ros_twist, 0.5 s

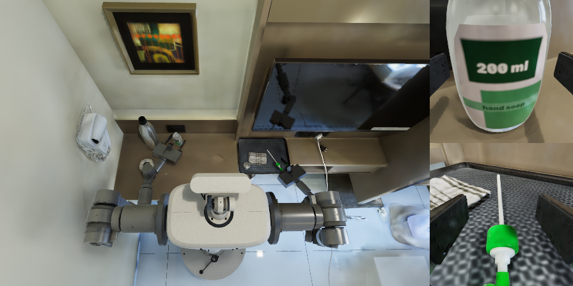R 464 -445 -17, 84 48 -25, 50 -87 0, 60. L 603 239 61, 89 -43 -17, -44 -90 0, 93. Camera -139 33 1461, 45 -3 -89, -2 -100 2

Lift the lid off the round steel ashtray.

right_twist: {linear: {x: -0.005, y: 0.000, z: 0.060}, angular: {x: -0.04, y: 0.10, z: 0.00}}
right_gripper: {position: 0.060}
left_twist: {linear: {x: -0.049, y: 0.026, z: 0.003}, angular: {x: 0.04, y: 0.12, z: 0.00}}
left_gripper: {position: 0.094}
